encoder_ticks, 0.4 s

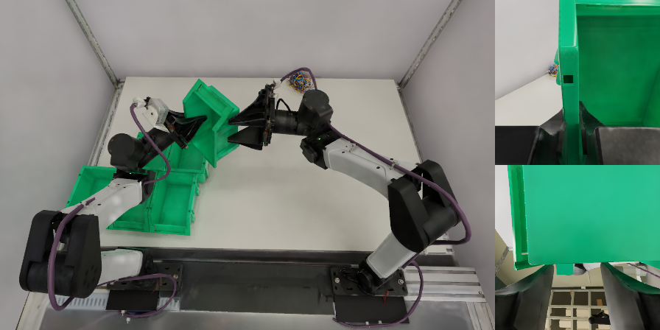R joints 33 97 64 38 -55 100, 280 59 319, 5 100 6, -11 7 -99, 56. L joints -6 75 30 65 42 -15, 349 150 277, 63 -74 23, -76 -65 2, 7. Camera -115 16 851, 49 2 -87, 2 -100 -1
2422,3155,2777,2479,1427,3191,56,1977,2897,2391,2792,2527,1874,7

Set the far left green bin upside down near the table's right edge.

2427,3160,2799,2467,1449,3180,56,1977,2896,2391,2791,2527,1874,0
